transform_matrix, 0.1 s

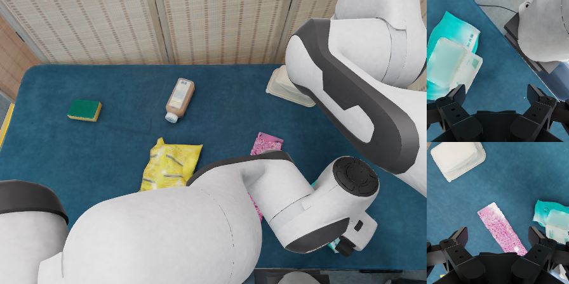R 461 -277 304, 0 0 -100, -81 -59 0, 85. L 173 -266 145, -17 -6 -98, -71 70 8, 85. Camera 126 -38 882, 37 0 -93, -4 -100 -2
right matrix: 0.585 -0.811 -0.003 0.461 -0.811 -0.585 -0.002 -0.277 0.000 0.004 -1.000 0.304; gripper: 0.085
left matrix: -0.682 -0.712 -0.166 0.173 -0.715 0.697 -0.056 -0.266 0.156 0.081 -0.984 0.145; gripper: 0.085

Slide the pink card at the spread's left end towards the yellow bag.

right matrix: 0.585 -0.811 -0.002 0.461 -0.811 -0.585 -0.002 -0.277 0.001 0.003 -1.000 0.304
left matrix: -0.396 -0.889 -0.231 0.165 -0.895 0.429 -0.119 -0.251 0.205 0.159 -0.966 0.132
